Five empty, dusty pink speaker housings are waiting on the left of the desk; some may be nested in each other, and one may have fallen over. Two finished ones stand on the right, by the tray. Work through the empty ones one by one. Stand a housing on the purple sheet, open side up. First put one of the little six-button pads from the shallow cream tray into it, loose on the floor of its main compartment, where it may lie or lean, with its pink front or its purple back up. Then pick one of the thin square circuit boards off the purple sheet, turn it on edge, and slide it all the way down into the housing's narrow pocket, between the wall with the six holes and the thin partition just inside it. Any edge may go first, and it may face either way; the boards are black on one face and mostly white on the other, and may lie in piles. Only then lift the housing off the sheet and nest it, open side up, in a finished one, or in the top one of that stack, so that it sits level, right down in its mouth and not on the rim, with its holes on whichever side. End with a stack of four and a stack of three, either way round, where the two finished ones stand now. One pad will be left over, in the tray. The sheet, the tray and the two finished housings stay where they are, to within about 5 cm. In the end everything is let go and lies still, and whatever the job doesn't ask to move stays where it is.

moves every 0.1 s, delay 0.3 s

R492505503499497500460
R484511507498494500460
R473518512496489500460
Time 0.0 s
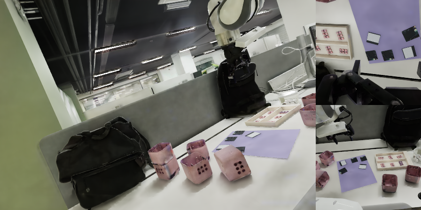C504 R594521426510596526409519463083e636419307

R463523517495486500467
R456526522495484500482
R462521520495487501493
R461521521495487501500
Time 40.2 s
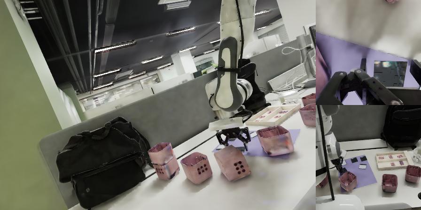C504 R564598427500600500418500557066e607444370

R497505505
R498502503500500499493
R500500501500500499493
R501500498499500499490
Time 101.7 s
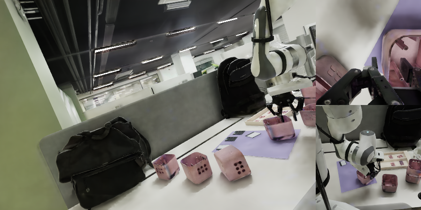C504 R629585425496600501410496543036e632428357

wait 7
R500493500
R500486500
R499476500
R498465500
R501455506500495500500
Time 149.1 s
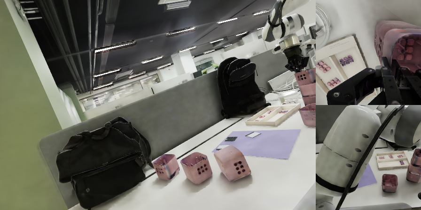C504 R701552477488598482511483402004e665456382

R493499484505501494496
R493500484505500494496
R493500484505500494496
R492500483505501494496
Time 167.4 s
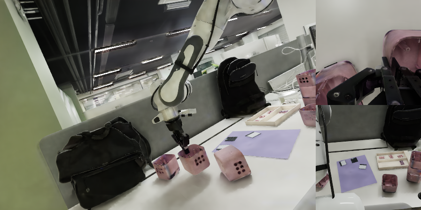C504 R507573424504600497537496407004e595452370

R517423494497510503496
R528446494497517504496
R537467494498523504496
R544491493498527503496
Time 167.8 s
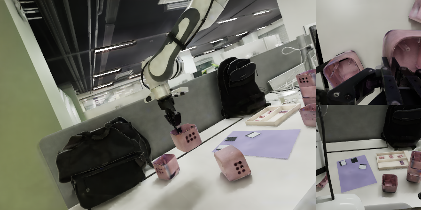C504 R508548423504600498534497406004e601442363

R549506491499528503496
R548513491499529503496
R548513492500529503496
R548511492501530503496
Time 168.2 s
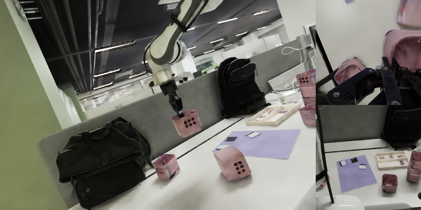C504 R518537424503600496514496401004e607434357

R547509493501530504496
R547508492501530504496
R548508492502529504496
R548508493502530504496
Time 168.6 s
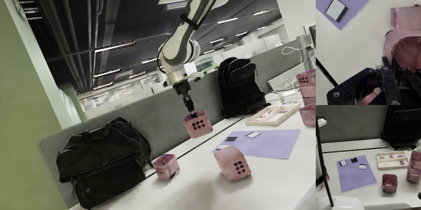C504 R531542423503600495486495401004e612430353

R548508493502530504496
R547507493502530503496
R547507494502530503496
R546507494502530503496
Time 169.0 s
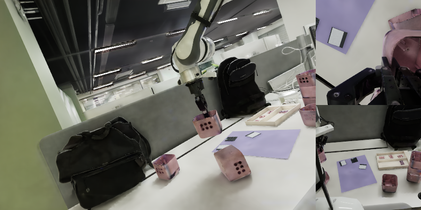C504 R545546423501600495459495409004e617426348

R546507495502530504496
R546507495503530504496
R547507495503530503496
R547507495503530503496
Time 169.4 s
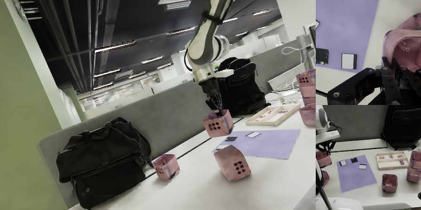C504 R559550422500600495435496424004e621424344

R546507495503530503496
R545507496503530503496
R545507496503530503496
R545507496503530503496
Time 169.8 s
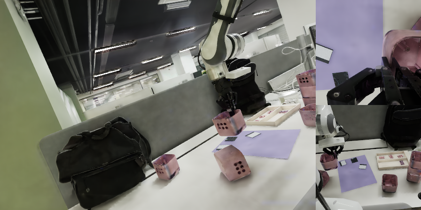C504 R573554422499600495416497446004e624422341

R546506496504531503496
R546506496504531503496
R546506496504530502496
R546506496504530502496
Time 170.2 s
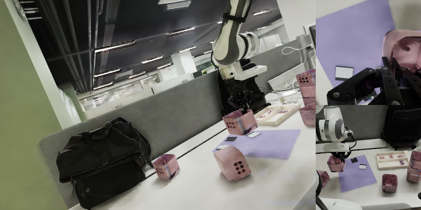C504 R586559422498600496404497471004e627421339

R545506497504530502496
R545506497504530502496
R546506497504530502496
R544508497504529502496
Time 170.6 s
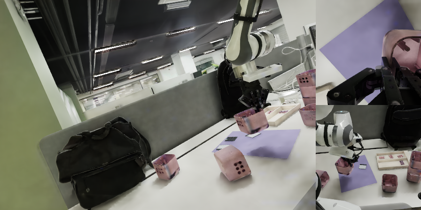C504 R600563421498600497400498500004e629421338

R543510497504528502496
R531518498504522502496
R521526499503516502496
R509533500503510502496
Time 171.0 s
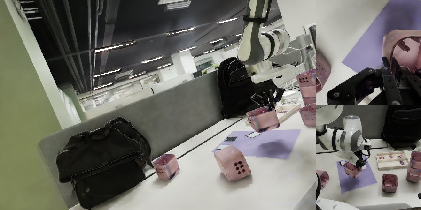C504 R613566420497600498404498527004e631421339

R503535501502506501496
R501532503502505501496
R501527503502504501496
R500521505502503501496
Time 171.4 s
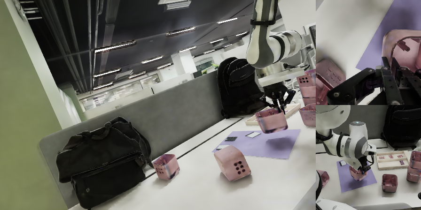C504 R620572419497600500408497540004e632422342

R500516505502503501496
R500512506503503501496
R500508507503503501496
R500507506503503501496
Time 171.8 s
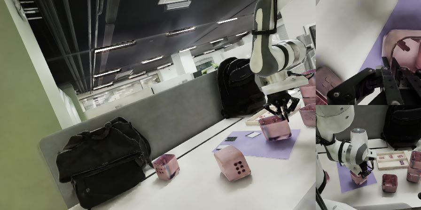C504 R620580418497600500409498541004e631424350

R500507504502503501496
R500507504502503501496
R500507503503503501496
R500506502503502501496
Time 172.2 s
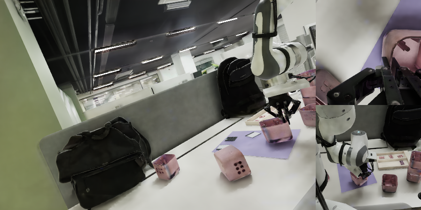C504 R620583418497600500409498541004e631426352

R501504500503502501496
R501503500502502501532
R501502500503502501532
R501501500503502501532
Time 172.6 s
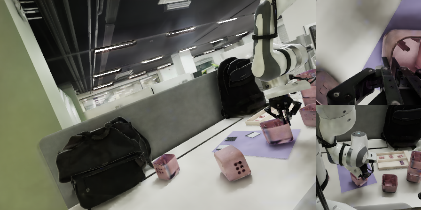C504 R620584418497600500409498541004e631426353

R501501500503502501521
R501501500502502501510
R501502500502502501500
R501502499502502501500
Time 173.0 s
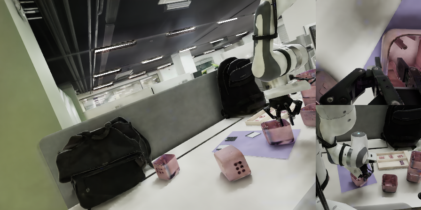C504 R620584418497600500409498541031e631426354

R500502499
R500501499
hold
hold
